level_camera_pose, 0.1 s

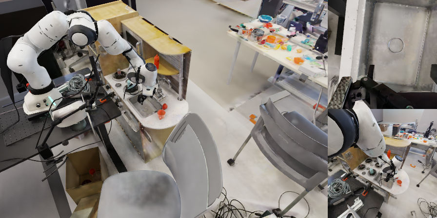R -131 1062 1108, -16 97 19, 73 -1 68, 87. Camera 1118, 0 72 69, 100 0 0
R467765527484597519573499568087

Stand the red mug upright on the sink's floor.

R483763512495600505576501565087
